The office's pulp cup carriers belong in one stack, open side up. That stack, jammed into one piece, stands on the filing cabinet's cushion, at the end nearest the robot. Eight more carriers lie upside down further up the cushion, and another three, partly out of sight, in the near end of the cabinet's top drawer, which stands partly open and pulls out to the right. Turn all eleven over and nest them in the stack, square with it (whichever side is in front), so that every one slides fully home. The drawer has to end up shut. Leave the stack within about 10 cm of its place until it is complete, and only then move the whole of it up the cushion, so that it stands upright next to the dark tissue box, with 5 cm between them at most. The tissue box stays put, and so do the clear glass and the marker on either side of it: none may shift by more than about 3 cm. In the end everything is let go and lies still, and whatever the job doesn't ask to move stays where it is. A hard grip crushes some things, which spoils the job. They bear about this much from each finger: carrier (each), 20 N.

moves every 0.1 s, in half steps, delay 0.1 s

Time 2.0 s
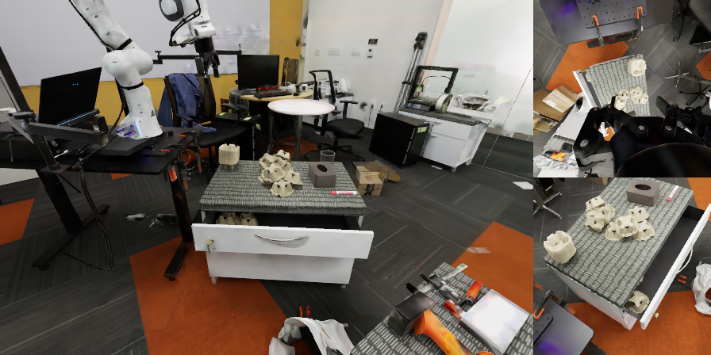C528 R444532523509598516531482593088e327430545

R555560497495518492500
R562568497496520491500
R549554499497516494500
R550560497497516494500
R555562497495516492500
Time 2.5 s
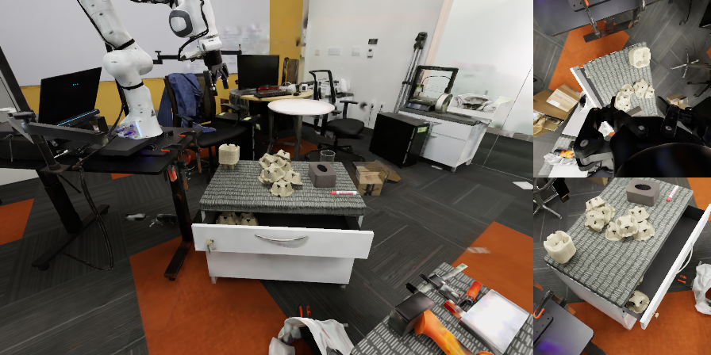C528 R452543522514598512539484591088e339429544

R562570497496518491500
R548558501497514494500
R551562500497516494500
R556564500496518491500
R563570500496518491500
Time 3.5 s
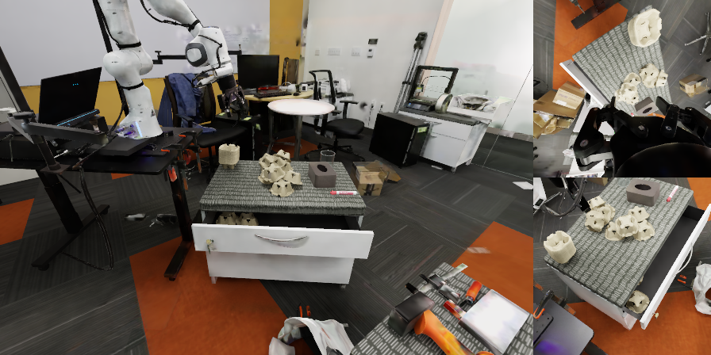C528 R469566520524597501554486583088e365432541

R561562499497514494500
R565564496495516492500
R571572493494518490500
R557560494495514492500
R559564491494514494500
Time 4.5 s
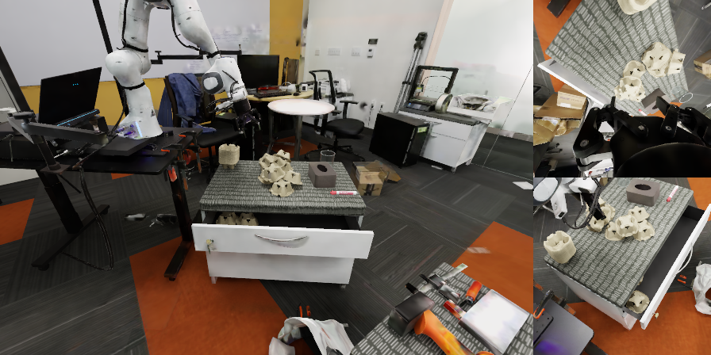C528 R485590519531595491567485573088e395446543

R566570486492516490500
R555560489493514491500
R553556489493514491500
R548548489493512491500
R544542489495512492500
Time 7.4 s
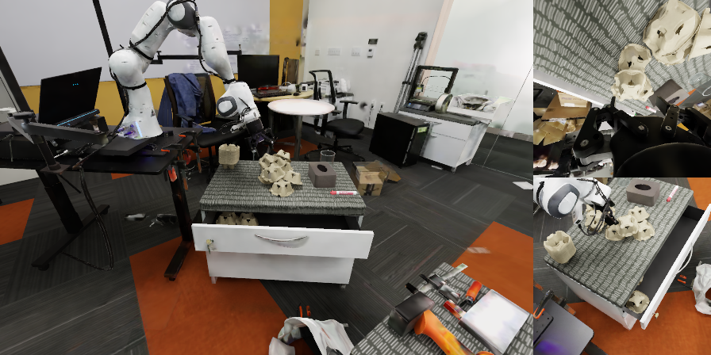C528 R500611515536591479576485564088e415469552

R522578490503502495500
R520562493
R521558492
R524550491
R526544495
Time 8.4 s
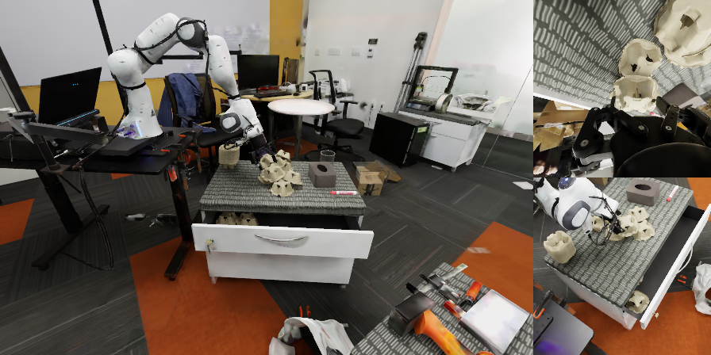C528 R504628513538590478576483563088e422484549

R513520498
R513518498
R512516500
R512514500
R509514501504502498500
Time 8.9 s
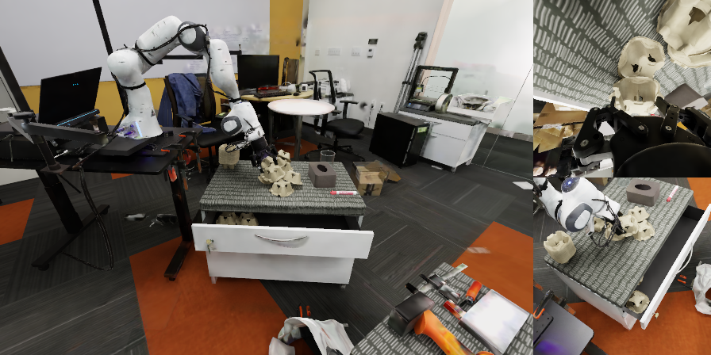C528 R506631512539590478576483563088e423487549

R506510501
R505508503
R503504502
R503502502
R503502502
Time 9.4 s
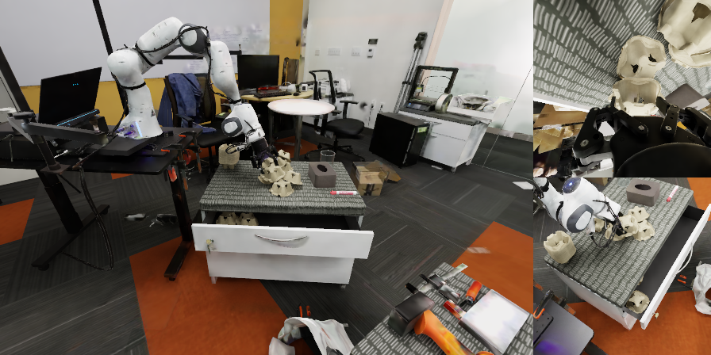C528 R506632512539590478576482562088e423489548

hold
hold
hold
hold
hold
hold
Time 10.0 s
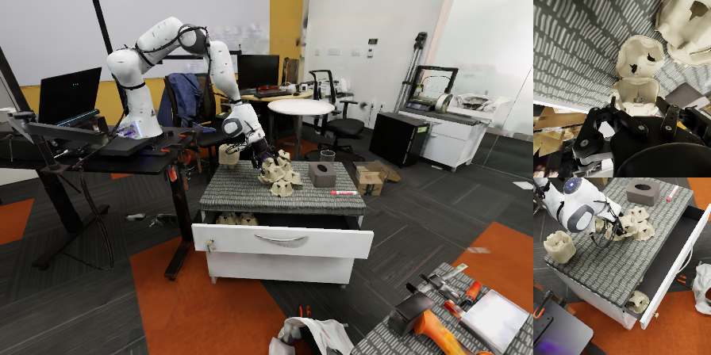C528 R507632512539590479577480561088e424489547

hold
hold
R500500500500496500483
R498500499500498500484
R498500499500498500486
hold
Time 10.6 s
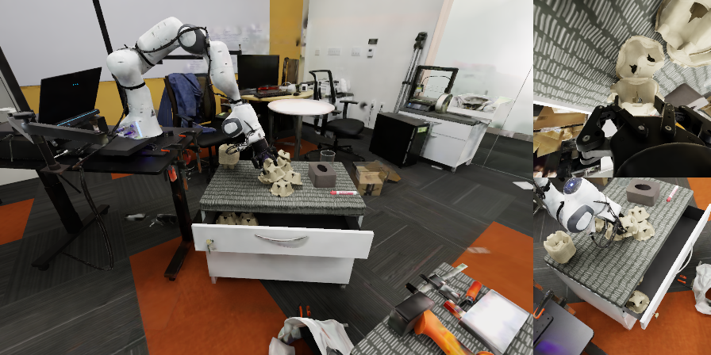C528 R507632512540589479576480562072e424489547

R497502501
R496502502
R496502502
R496502502
R496502502
R496502502
R496502502
R496502502
R496502502
R497502501
R497502501
R497502501
R497500501
R497500501
R496500502
R497500501
R497500501
R497500501
R499498502
R501494503
R499486502
R496478502
R495464501
R492450502
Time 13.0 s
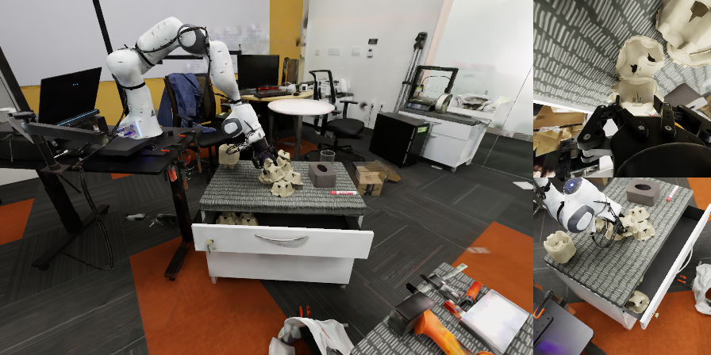C528 R507631512540589480576480562072e423487545

R492444502517506507500
R492442505532510512500
R494434503543516514500
R494426494547518514500
R491422495549516515500
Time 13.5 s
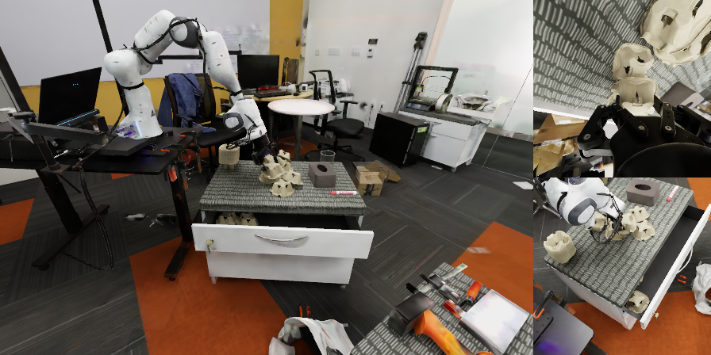C528 R506625513533594495581475552072e418480534

R491428504549516515500
R490434513549514515500
R492440518549516515500
R490446524549518515500
R490450529551518516500
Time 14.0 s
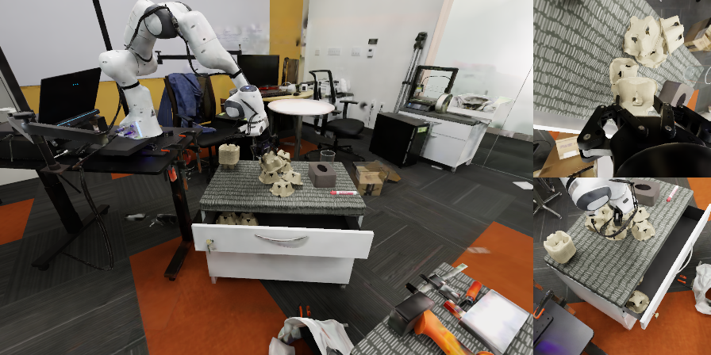C528 R503613514523595522589470535072e409471515

R488454532551520516500
R487458534551520516500
R484462535552520514500
R482466538552520514500
R483472541552522514500
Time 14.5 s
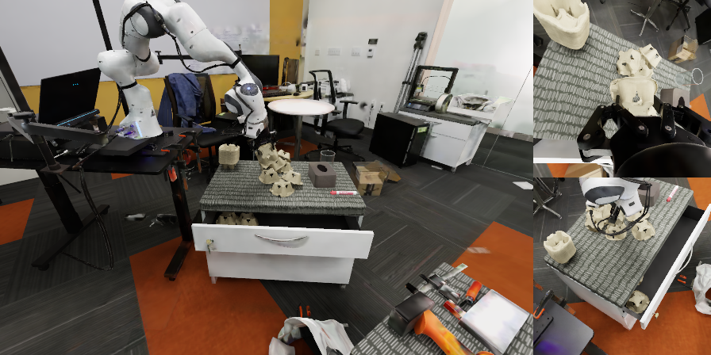C528 R498606520517586549595473516072e402470506

R485478542554522515500
R486486543554522515500
R488492544554522515500
R488498544555524516500
R490500545555524516500
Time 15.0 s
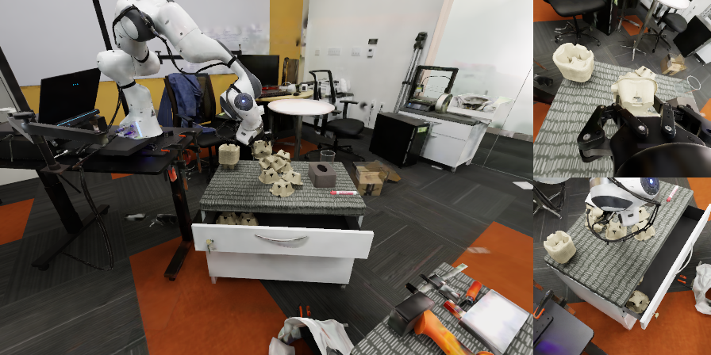C528 R491601527514568572598480499072e398473499

R493502540553524517500
R496504535546524516500
R502504529540522514500
R508504521528518512500
R512502519524514510500
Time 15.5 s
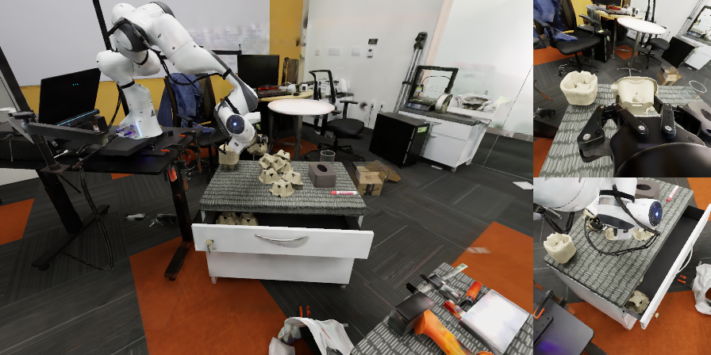C528 R486601533517548586598490486072e396480492

R511502516523514511500
R510502518525514512500
R507504516525516512500
R507506516525516512500
R509506512519514511500
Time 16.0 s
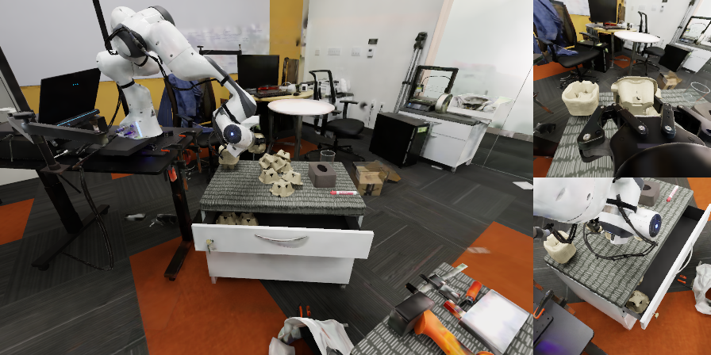C528 R485601536519539590598495481072e395483490

R512506507514512508500
R516504505509510508500
R517502503508508507500
R518502501508508507500
R518504501508508507500
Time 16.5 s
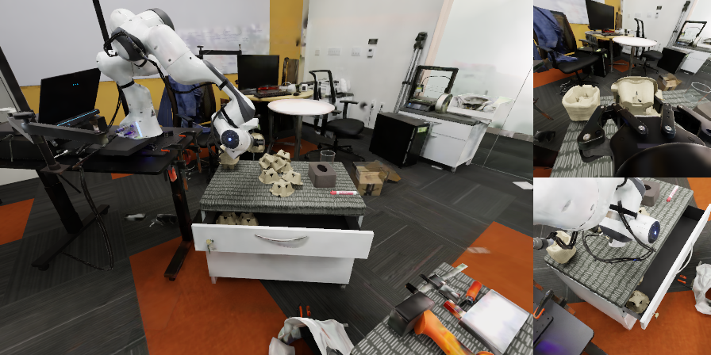C528 R485601537520535591598497479072e395485488

R513506501504506505500
R508508502502504504500
R503508502
R502506501
R500504500
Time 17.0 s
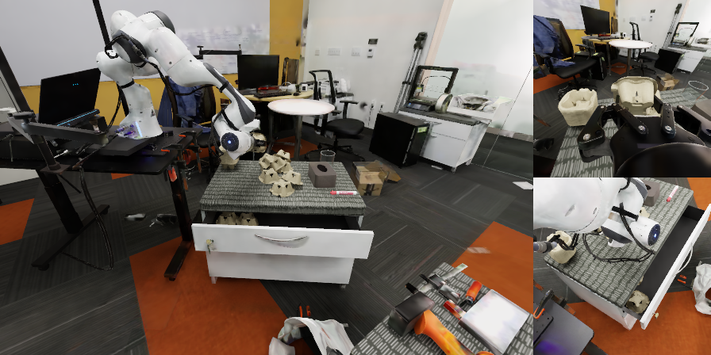C528 R487601537523533592597500476072e395487488

hold
hold
R497500498
R497498498
R497498498
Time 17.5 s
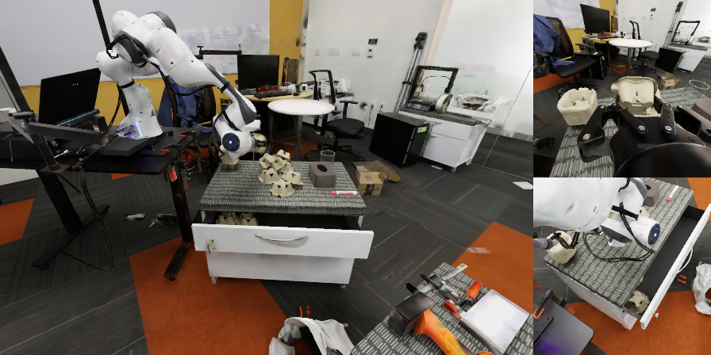C528 R487602537522534592597500476072e396487489

R496496500
R497496501
R497496501
R497496501
R497498501
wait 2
R497500501
R496500502
R496500502
R474494520508498502500
R452486539515496502500
R433482551518496501500
R425480556519496500500
R421476556518498497500
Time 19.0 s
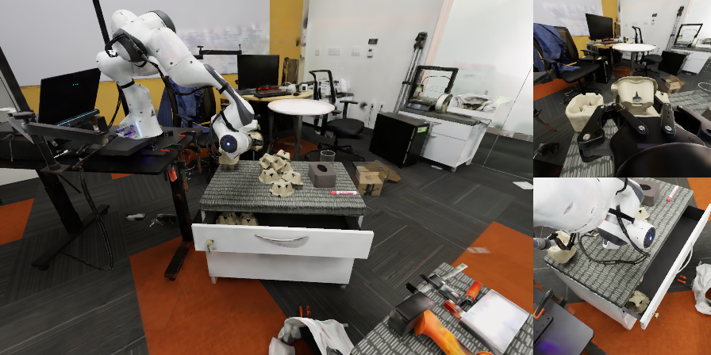C528 R479600544519527594598504479072e395486489

R436476541514500496500
R438476542514500496500
R436472546515498495500
R431470554516498496500
R445474546515500495500
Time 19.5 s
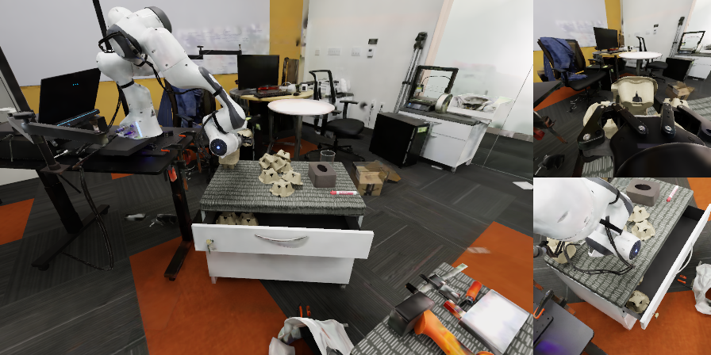C528 R466598553517518597598507481072e392483487

R444478548515500495500
R442478552515500495500
R436478557516498496500
R449480547513500494500
R451494543517498494500
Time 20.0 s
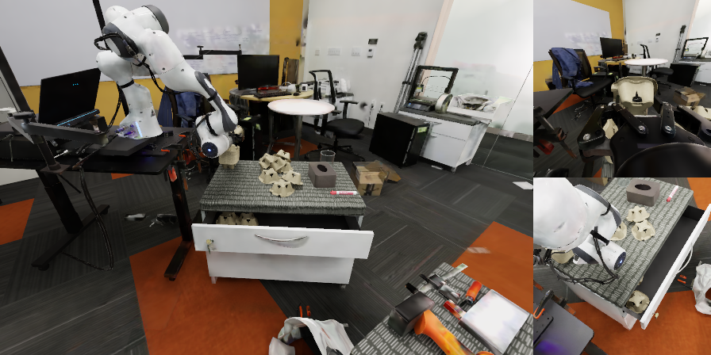C528 R454597563515509598598510484072e390483486

R454508543522498494500
R468526530519500495500
R486544520513500494500
R498544511509502493500
R510540503507500492500
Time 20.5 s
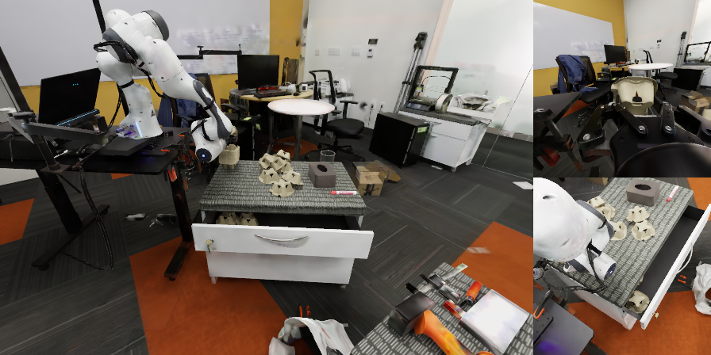C528 R446600568516502599598512484072e390488484

R515532502504498493500
R515526502502498492500
R511520504502496492500
R509518505502496492500
R506516506502496492517
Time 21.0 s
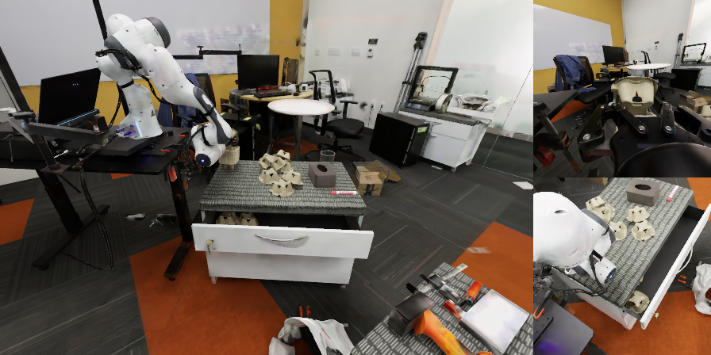C528 R447603568517501599598511483072e391492483

R506514506502496492517
R506512506501496494514
R507512504501496494505
R507510504501496494500
R506510506501496494500
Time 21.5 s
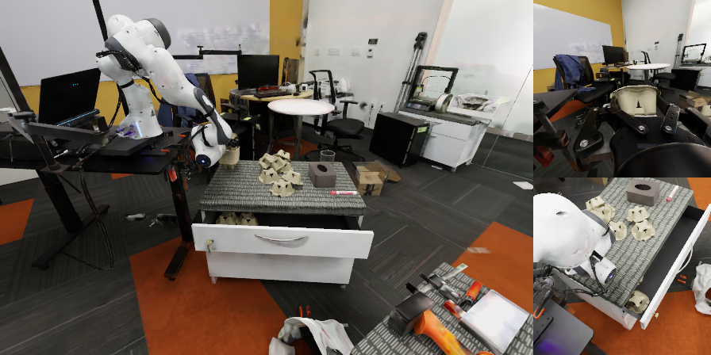C528 R447604568517501599598510483088e391493483

R504506505503496495500
R504502505
R503498502
R503496499
R501496498
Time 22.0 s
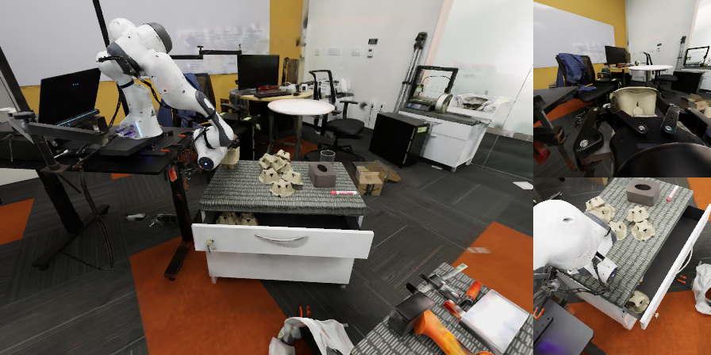C528 R448605569515499599599508485088e392496483

R499508490496500502500
R497522482492500502500
R496534475489500503500
R494544471486500504500
R492552470485500505500
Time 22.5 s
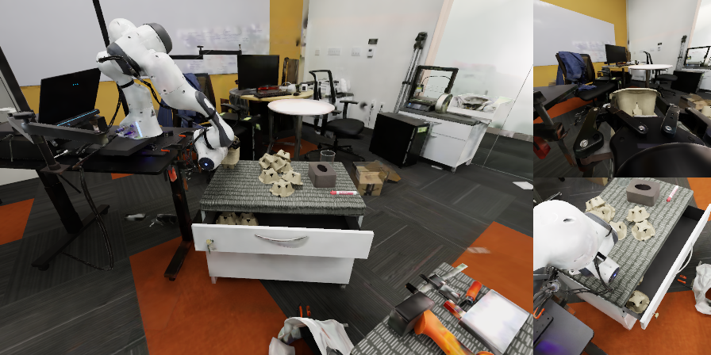C528 R448607566515502599599507485088e392496483

R491554472485500505500
R492546479488500505500
R494536483491498504500
R495526481494498503500
R494522475
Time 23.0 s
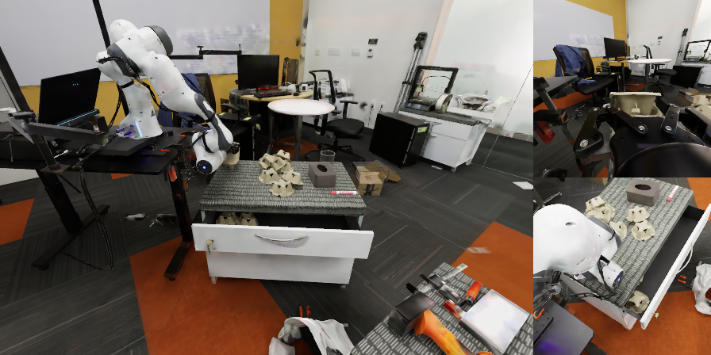C528 R447613562515507599599507485088e392497483

R491516464
R488512453
R489506440
R489502428
R498490425
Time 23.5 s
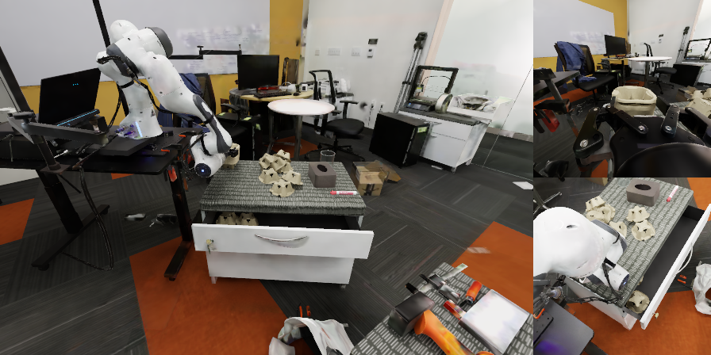C528 R446615554514508599599506486088e391498482

R504480426
R508476440
R519458439
R529442438
R521450452499500506500
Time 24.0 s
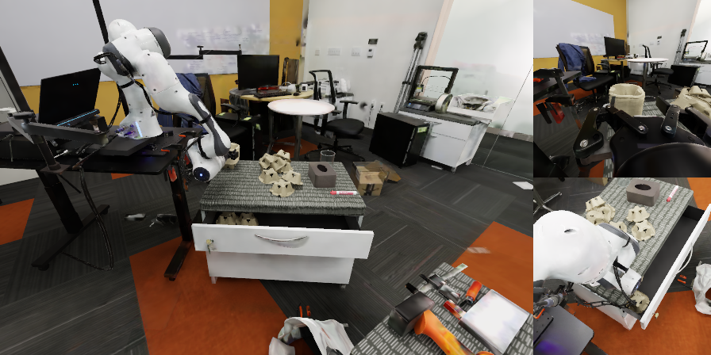C528 R450611543515507599599506485088e390497481

R510464467499500506500
R500480484499500506500
R494490494499500506500
R493494496
R493494496
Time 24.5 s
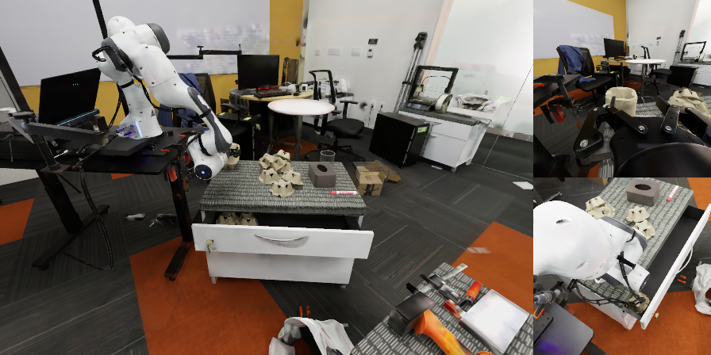C528 R452608539514508599599507485088e389494481

R493494496
R493494496
R492494498
R494494499
R495496501
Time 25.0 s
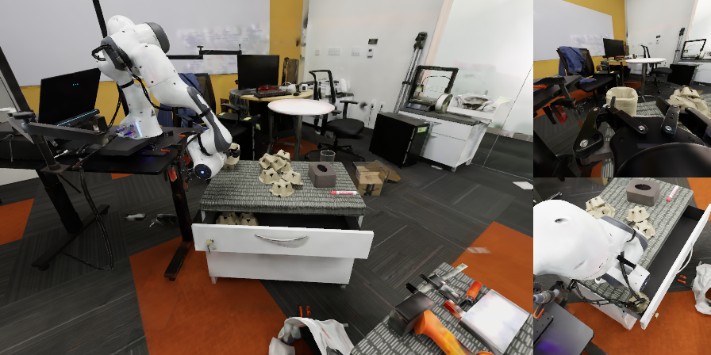C528 R451607538514508599598509485088e389494482

R498498503
hold
hold
hold
hold
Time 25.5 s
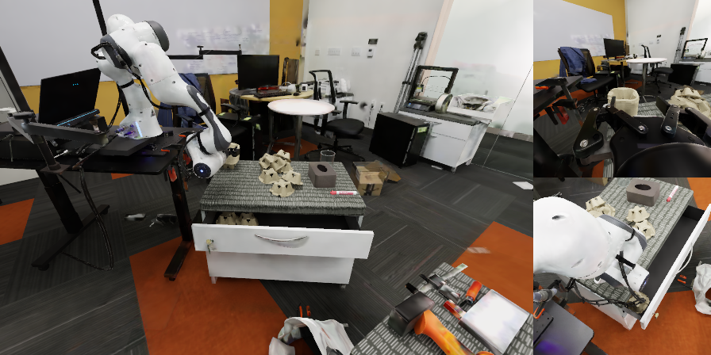C528 R451607539514508599599509485088e389492482

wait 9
R518504506490512508500
R532504512483522518500
R544498519476532525500
R545490526474534529500
R542484527470534531500
R538482527469534533500
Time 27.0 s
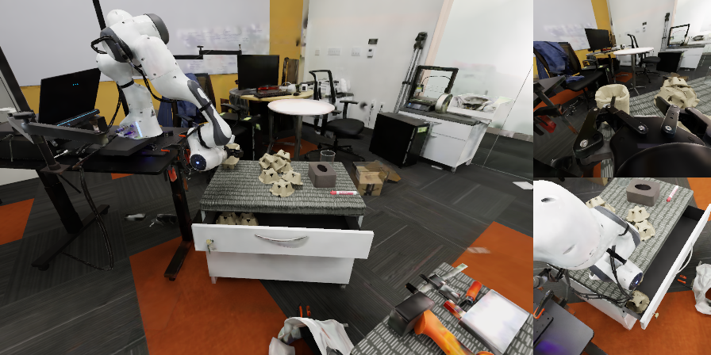C528 R460610541530524592592517466088e390485485

R536484526468536535500
R534486525470536536500
R532488524471536534500
R533488522471536534500
R535490523472538532500
